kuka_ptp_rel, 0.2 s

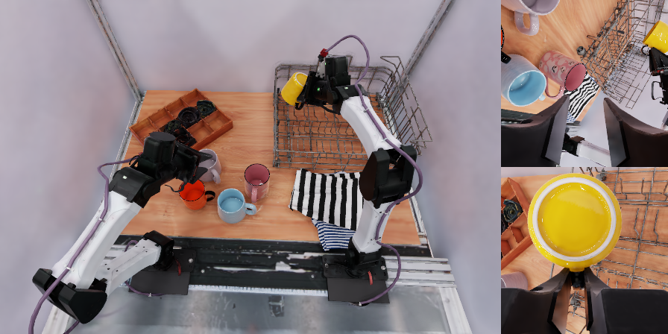R joints 14 110 104 -29 -11 18, 512 -136 234, 73 38 -57, 19 -91 -37, 12. L joints -24 47 54 -45 0 -85, 229 166 247, 71 -31 -62, 53 -33 78, 43. Camera -199 11 928, 52 3 -85, 4 -100 -1

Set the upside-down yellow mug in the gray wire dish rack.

R: PTP_REL {A1 -0.06, A2 5.42, A3 7.58, A4 -3.32, A5 3.93, A6 -3.74}
R: GRIP(0.0)
L: PTP_REL {A1 0.04, A2 1.53, A3 1.17, A4 -4.55, A5 -2.04, A6 0.06}
L: GRIP(42.4)
